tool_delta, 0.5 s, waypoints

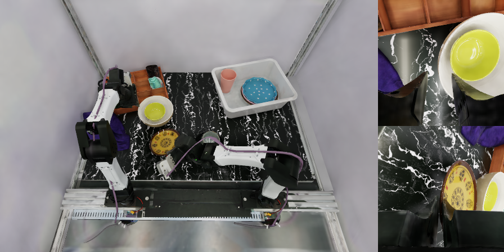R -97 854 359, -78 60 14, -39 -66 64, 4. L -279 833 618, 11 84 53, 98 -19 10, 32. Camera 975, -1 86 51, 100 1 0

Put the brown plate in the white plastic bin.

R486558420481492516496 L500500500500499500501
